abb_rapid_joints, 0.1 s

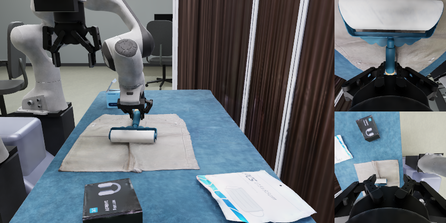R joints -1 -41 -1 -154 -1 112 46, 327 -262 311, 0 -1 -100, -100 3 0, 85. L joints -35 26 -2 -120 30 122 -14, 446 20 65, 0 51 -86, -100 -1 0, 28. Camera 596 -967 430, -3 94 -33, 100 3 0
T_ROB_R: MoveAbsJ [-0.8,-41.3,-0.5,-153.9,-1.1,112.5,45.8], vmax, fine, tool0;
T_ROB_R: g_MoveTo 84.9;
T_ROB_L: MoveAbsJ [-34.7,26.1,-1.7,-119.5,30.0,122.0,-13.6], vmax, fine, tool0;
T_ROB_L: g_MoveTo 27.6;

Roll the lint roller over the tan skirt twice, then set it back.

T_ROB_L: MoveAbsJ [-32.4,22.2,-0.4,-125.2,30.5,124.5,-12.6], vmax, fine, tool0;
T_ROB_L: g_MoveTo 0.4;
